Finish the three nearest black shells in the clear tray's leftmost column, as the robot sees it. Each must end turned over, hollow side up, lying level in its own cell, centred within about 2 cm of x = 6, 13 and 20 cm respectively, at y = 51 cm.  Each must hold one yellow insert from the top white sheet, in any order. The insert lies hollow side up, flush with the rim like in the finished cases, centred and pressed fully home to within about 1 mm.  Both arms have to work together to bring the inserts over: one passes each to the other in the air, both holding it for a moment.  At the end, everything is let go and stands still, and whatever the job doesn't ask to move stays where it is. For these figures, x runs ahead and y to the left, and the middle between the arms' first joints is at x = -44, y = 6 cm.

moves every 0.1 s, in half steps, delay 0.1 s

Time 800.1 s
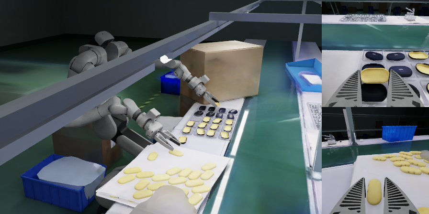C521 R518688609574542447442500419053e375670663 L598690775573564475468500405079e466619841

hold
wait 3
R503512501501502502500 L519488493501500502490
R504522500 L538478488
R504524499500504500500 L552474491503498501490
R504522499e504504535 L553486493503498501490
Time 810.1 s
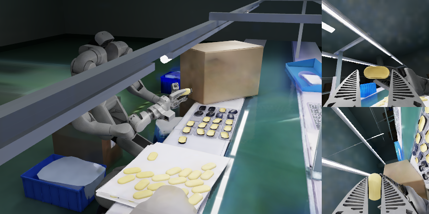C521 R534643687576471559504591540035e397673665 L532642696513453413403513478087e457660813

R505500496
R503500497
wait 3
L500498487499498498500
L501494478
L499496481
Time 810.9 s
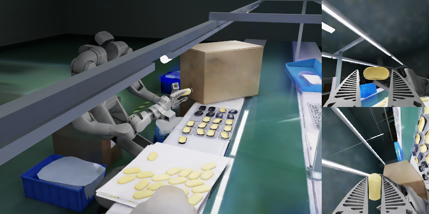C521 R534643687576471558504591540034e397673665 L532641694514452413404513477087e458661813

L499496485
L500498483
L500498483
L499498485
L498500488
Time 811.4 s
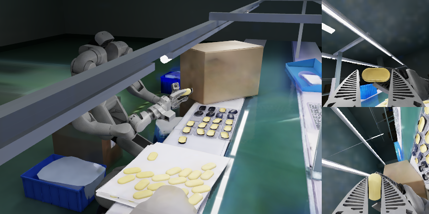C521 R534643687576471558504591540034e397673665 L532640691514452413404514477087e459661811

L498500490
L500500487
L500500487
L498500490
L500502494
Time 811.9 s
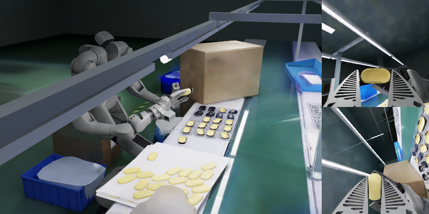C521 R534643687576471558504591540034e397673665 L532639689514452413404514477087e459662810

L498504494500500500480
L499504496500500500480
L501504497500500500488
L499504498500500500489
L500504500500500500489
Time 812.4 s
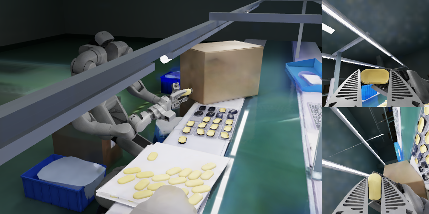C521 R535643686576471558503591540034e397673665 L532639689513452413404514477079e459662809

hold
hold
hold
hold
L499502498502500499514
L499502498502500499508
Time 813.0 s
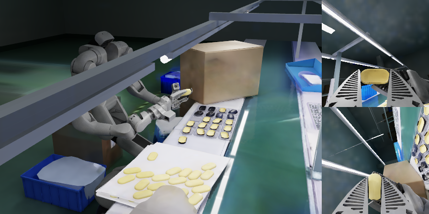C521 R534643687576472558503591540034e397673665 L532639689513452414404514477080e459662809

L500500500500500500505
R503500497
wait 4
L502502499
L503504497
hold
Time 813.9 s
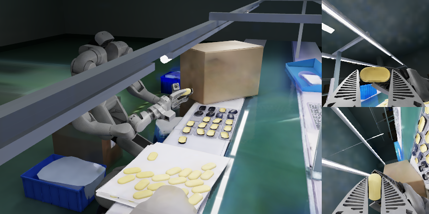C521 R534643687576471559504591540034e397673664 L532640688513452413404514478087e459662809

hold
L498498501500498500480
L498498501500498500480
L501498502500500500488
L501500502500500500488
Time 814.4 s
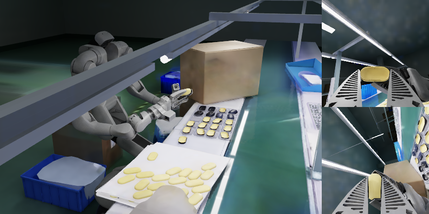C521 R534643687576471558504591540034e397673664 L533640688514452413404514477080e459662809

L501500502500500500488
hold
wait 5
R500502500500500500520
R499502498500500500520
R500502496500500500514
